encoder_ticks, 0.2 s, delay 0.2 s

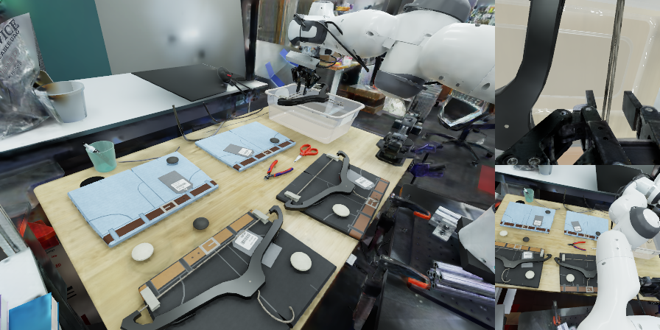R joints -4 81 -77 -50 74 104 43, 685 -465 164, 8 -14 -99, 99 -12 10, 33. Camera 308 608 481, 42 -71 -56, -83 -55 7
2003,2965,1177,1480,2888,3233,2534,33

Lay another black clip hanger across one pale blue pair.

2003,2967,1177,1480,2887,3233,2535,0
